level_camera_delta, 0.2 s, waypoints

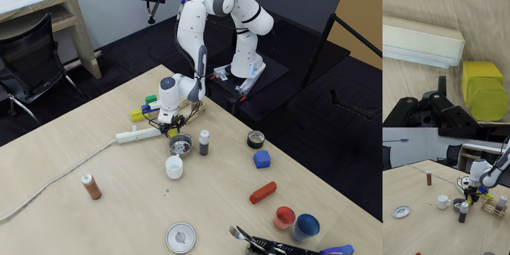R -98 1097 899, 0 100 0, 89 0 45, 66. Camera 1122, 0 76 65, 100 0 0

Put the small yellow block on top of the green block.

R500498500500500500441
